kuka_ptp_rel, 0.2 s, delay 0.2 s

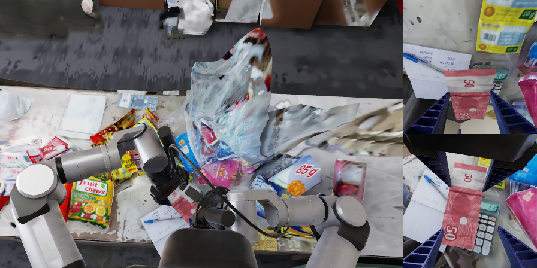R joints -65 -47 50 -140 -62 87 -50, 279 0 113, 26 43 -87, 85 -52 0, 84. L joints -91 58 -79 -101 110 73 -19, 317 72 86, -18 -19 -97, 74 -67 -1, 64. Camera 71 -12 1100, 42 1 -91, 5 -100 1

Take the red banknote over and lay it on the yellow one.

R: GRIP(84.8)
L: PTP_REL {A1 -0.04, A2 0.12, A3 -0.13, A4 -0.78, A5 -0.36, A6 -1.12, A7 -3.40}
L: GRIP(53.7)
